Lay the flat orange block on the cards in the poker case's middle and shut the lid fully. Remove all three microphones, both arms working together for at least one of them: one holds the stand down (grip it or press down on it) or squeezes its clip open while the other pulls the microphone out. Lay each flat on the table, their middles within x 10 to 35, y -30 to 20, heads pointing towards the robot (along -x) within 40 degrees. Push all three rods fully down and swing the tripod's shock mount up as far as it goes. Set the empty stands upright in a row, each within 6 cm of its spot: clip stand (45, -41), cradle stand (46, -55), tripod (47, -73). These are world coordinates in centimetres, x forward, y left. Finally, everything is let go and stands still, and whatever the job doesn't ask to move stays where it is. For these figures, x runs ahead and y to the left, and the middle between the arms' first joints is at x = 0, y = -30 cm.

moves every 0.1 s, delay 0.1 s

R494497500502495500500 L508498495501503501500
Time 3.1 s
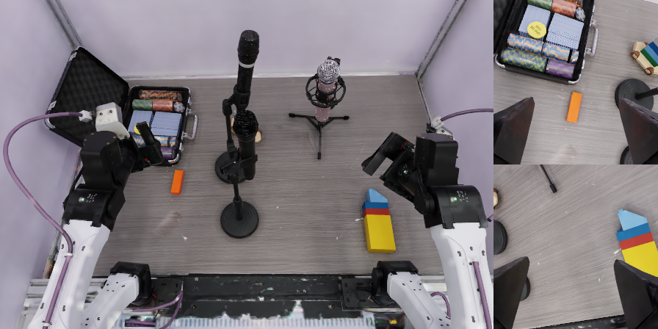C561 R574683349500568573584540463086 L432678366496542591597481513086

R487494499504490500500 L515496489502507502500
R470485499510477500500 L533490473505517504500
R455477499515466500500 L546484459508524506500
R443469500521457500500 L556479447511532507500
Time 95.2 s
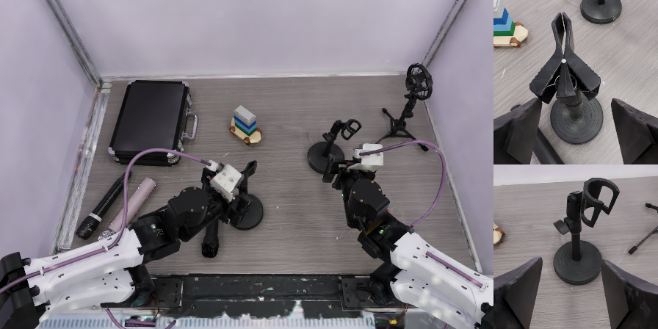C561 R556697367504513599600505495060 L492696342563531572575503433071

R497549532500519502500 L490549484502476497500
R493536538505517505500 L497553496505468494500
R489515541511514508500 L503543509509465489489
R487503542514513510500 L508526516512467484489
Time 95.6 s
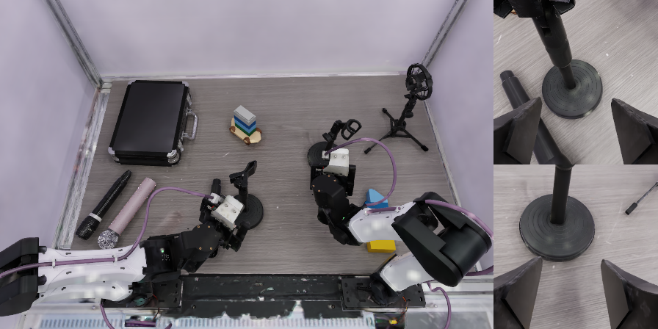C561 R554725375523527593597487479060 L490718333547535581583514446069

R493493531513510510500 L510500519512473478491
R499489521512508509500 L512481518511479473500
R503486512510506509500 L511475512508486476500
R504487508508505508500 L509477507505491481500
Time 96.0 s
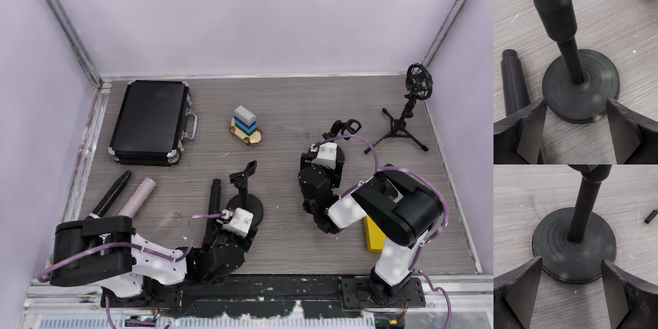C561 R551727382527522594596490474060 L491724337532525591592513464061

R504490506506504507500 L507482504503495486500
R504490505506504506500 L507485502502497490500
R504491505505504506500 L507488501501498492500
R504492504505503506500 L506490500501499493500
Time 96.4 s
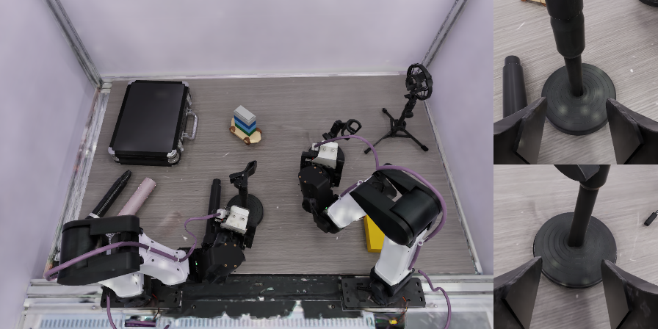C561 R551726383528521594596492473060 L492722339529520593595506469061

R503492504505503506500 L506491500501499494500
R503493504505503506500 L506491500501499494500
R503493504505503506500 L506491500501499494500
R503493504504503506500 L506492500501499494500
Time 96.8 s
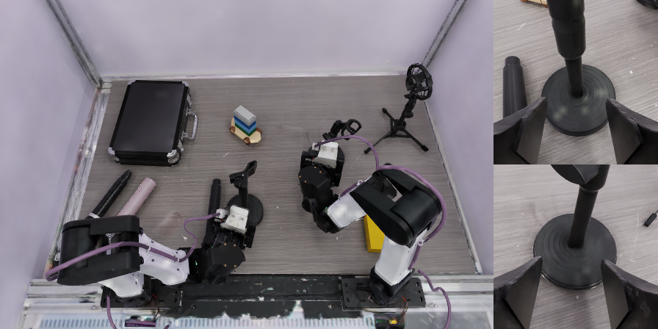C561 R551726383528520594596492473060 L492721339529520594595506469061

R504493503504503505500 L506492500501499495500
R504493503504503505500 L506493500501499495500
R504493503504503505500 L505493500500500495500
R504493503504503505500 L505493500500500495500
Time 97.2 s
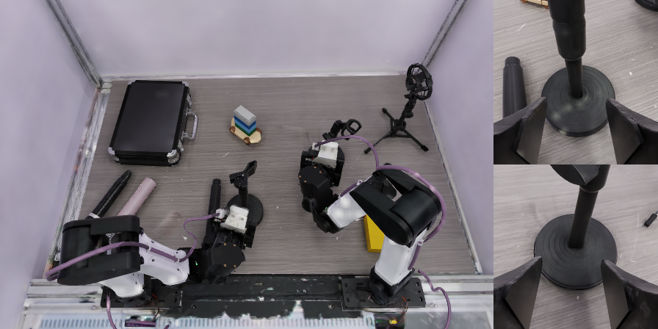C561 R551726383529520594596493472060 L492721339529519594595505470061

R504493503504503505500 L506493500500500495500
R503494503504503505500 L506493499500500495500
R502494503504502505500 L506493499500500495500
R500495502503501504500 L506493499500500495500
R500496501502500502500 L506493500500500495500
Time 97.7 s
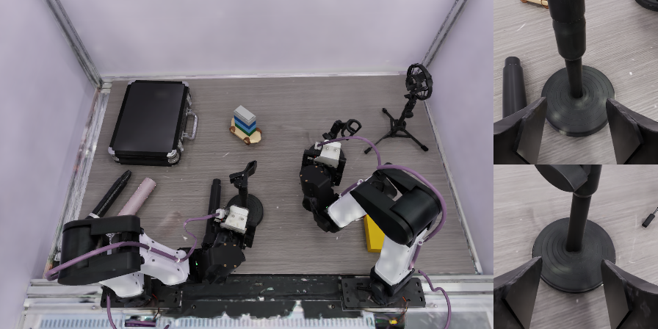C561 R552725384530519593595496470060 L492721339529519594595505470061

R500497501 L505493500500500495500
R500498500 L505493500501500496500
R500498500 L505493500501500496500
L505493500501500496500
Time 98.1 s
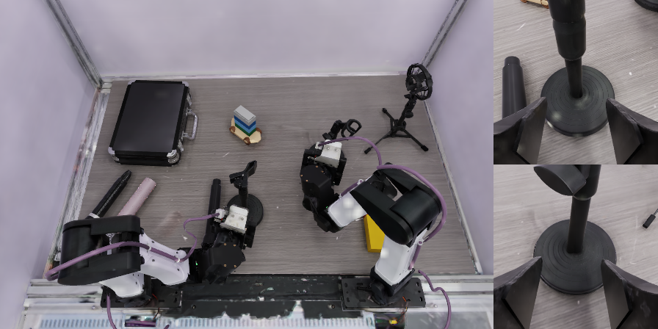C561 R552724384530519594595497470060 L492721339529519594595504470061

L505493500501500496500
L505494500500500497500
L504495500
L503495500
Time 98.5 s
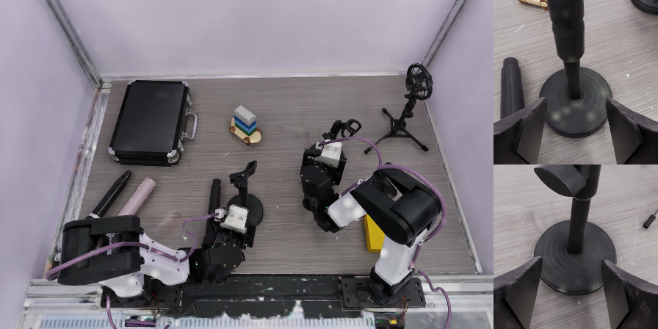C561 R552724384530518594595498470060 L492721339529518594595503470061

L503495500
L503496500
L503495500
L503495500
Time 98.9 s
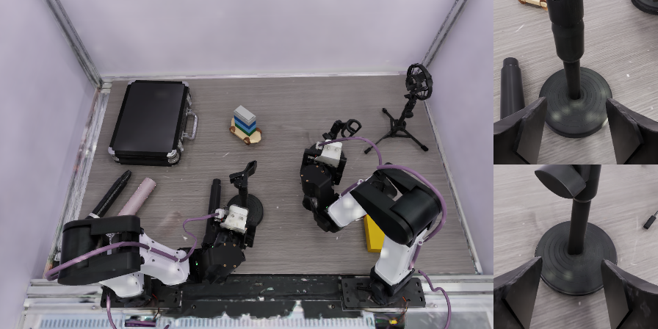C561 R552724384530518594595498470060 L492721339529519594595503470061

R502500502501501500500 L503495500
R504501504501502499500 L503495500
R508501510504504498500 L504494504502499497500
R511503516505506496500 L505492507503497496500
R512504521505507495500 L508490517505495495500
R511499525507507496500 L509489525508493495500
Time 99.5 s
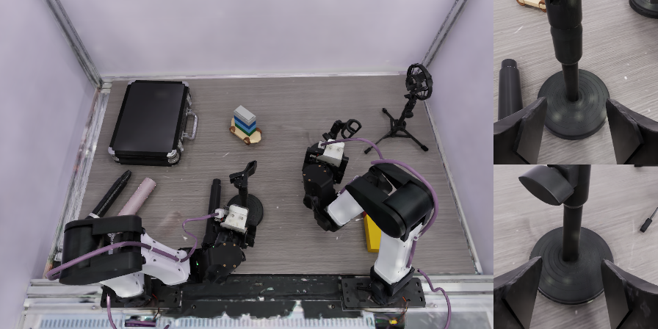C561 R555725386534515593594498466060 L493720339529517594595501470061

R508494525507505497500 L507491531509492495500
R507495523507504498500 L505491532510492495500
R505497517504502498500 L505489527509494495500
R502498513502501498500 L506487524507496494500
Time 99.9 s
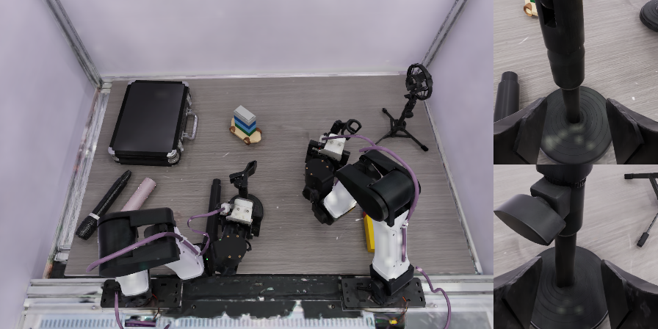C561 R558725393540509591592499460060 L495721347523511597597502477061

R499499509501500498460 L504487517505497495500
R497500507500499498460 L503490513504499496500
R497503505499499498460 L503495507502501499460
R498504503499499498478 L502499505502501500460
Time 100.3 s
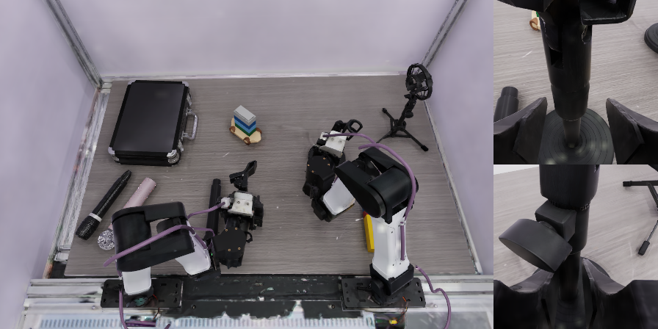C561 R559723395541506591591500459020 L496718351519506598598498481055

R499504502499499498483 L502499504501501501460
R499504502499499498483 L504499503501502500477
R499504502499499498483 L503499502501502500477
R499504502 L503499502501502500477
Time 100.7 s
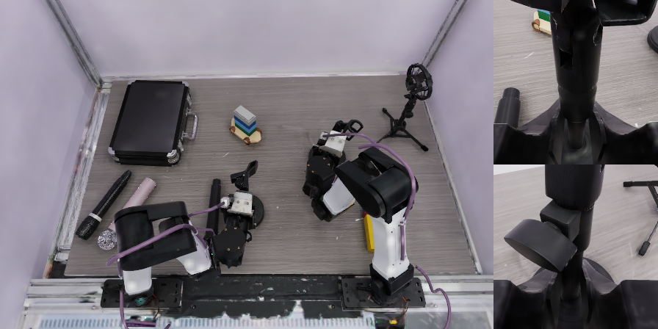C561 R559723395541506591591500459018 L495718352518505598598499482024

R499504502 L503499502
R499504502 L503499502
R499504502 L503499502
R499504502 L503499502
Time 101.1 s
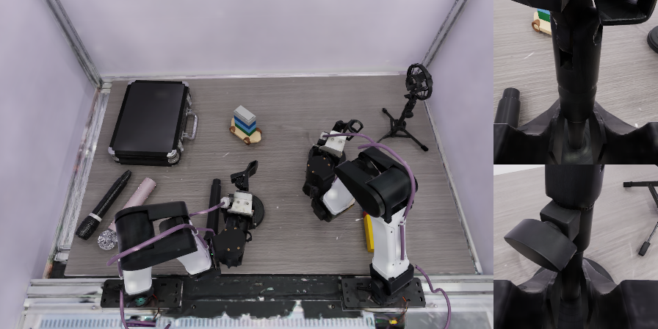C561 R559723395541506591591500459018 L495718352518505598598499482024

R498500503499499499490 L503499502
R497496504500500500490 L503499502
R496486505504500503490 L502497501
R494475507508500505490 L502494500500501498490
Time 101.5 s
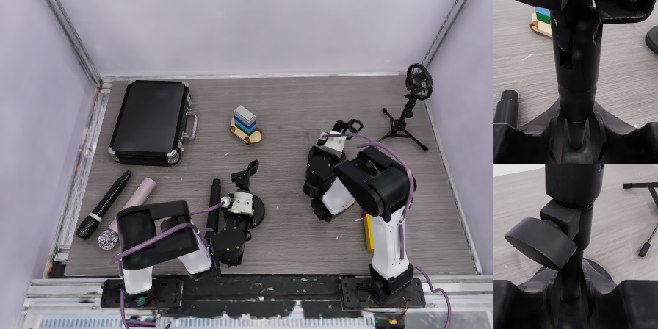C561 R559723396541505591591500459018 L496718352519505598598499481024

R494466510511499507490 L503488498501500496490
R495456514514499509490 L503482497502500493490
R499454523515497508490 L507476499503501490490
R504451531516495508490 L511470501504501488490
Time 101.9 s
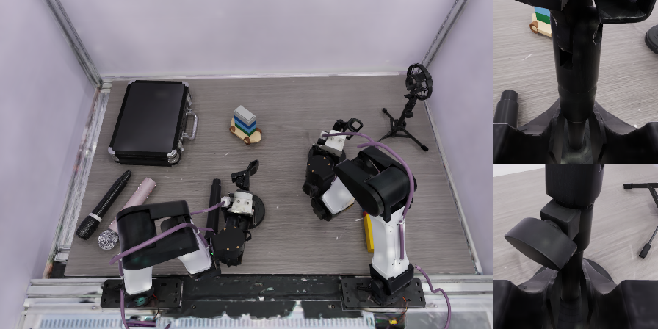C561 R559723397541506591591500459018 L496718352519505598598499481024

R507449536517493507490 L523467514505504487490
R506446539519491507490 L536464525506507487490
R502447539519490506490 L545460537507509486490
R498448538519488506490 L548460542508510486490
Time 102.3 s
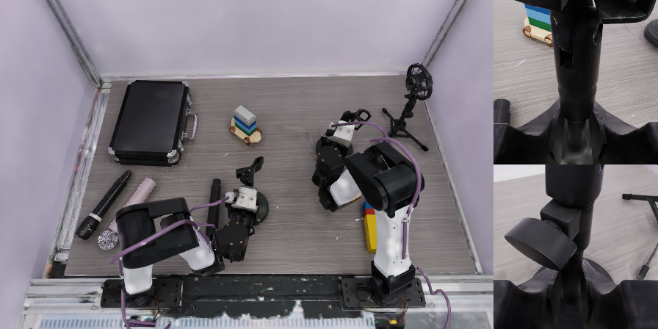C561 R566722404539506592592499461018 L500717356522504597598498478024

R494464530514489504490 L548463542508511488490
R492480521508491503490 L547463541508512489490
R490493512504493501490 L546459542509512488490
R490499507502495501490 L545454543510512487490
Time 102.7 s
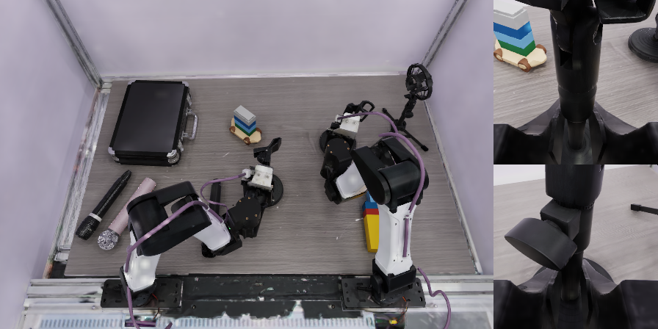C561 R568723409533507594594499467018 L511716370530504595596498470024

R491502505501496501490 L543449545511512486490
R492506503499496500490 L542446545512512486490
R493505502498496500540 L540443546513511486490
R493505501498497499540 L538441547514511486490
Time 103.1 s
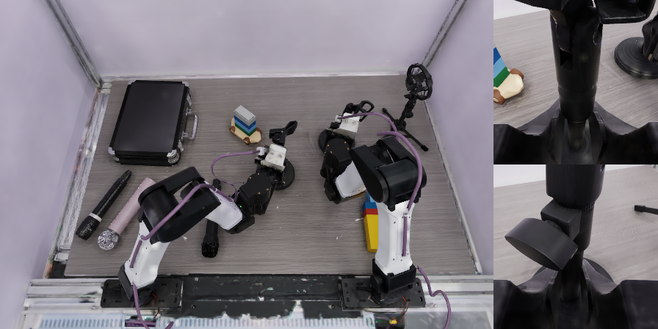C561 R568723410532506595595500468019 L521717383538504592592499462024

R493505501498497499540 L537438548514511486490
R494504501498498500517 L535435549515511486490
R492502496499498500513 L530442543513510488490
R490500490499498501508 L526449536511509489490
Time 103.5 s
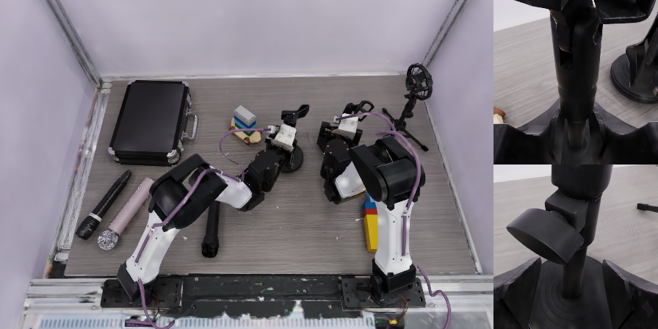C561 R567725410531507595595498469066 L529717398546504589589500454024

R486500474 L518470520507507493490
R483500459 L513488509503505496490
R485490448 L508500501500503499490
R490471449504502503500 L506511497498502501490
